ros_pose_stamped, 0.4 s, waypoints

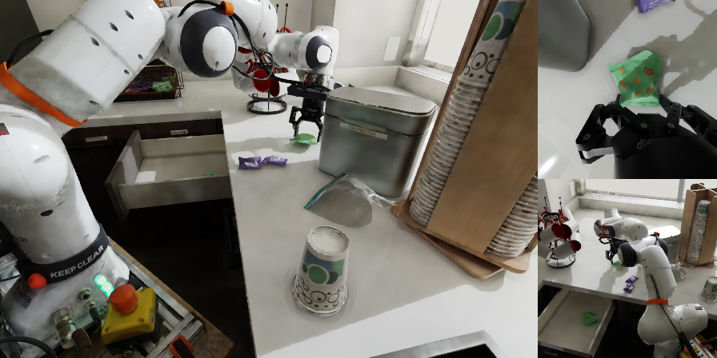R 713 -115 6, -23 -2 -97, -8 100 0, 85. Camera -64 -502 407, 68 48 -55, 58 -81 0
pose: {position: {x: 0.7132, y: -0.1149, z: 0.0060}, orientation: {x: 0.041, y: -0.993, z: 0.005, w: 0.114}}
gripper: {position: 0.0846}

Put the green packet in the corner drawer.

pose: {position: {x: 0.7125, y: -0.1202, z: 0.0078}, orientation: {x: 0.043, y: -0.992, z: 0.005, w: 0.115}}
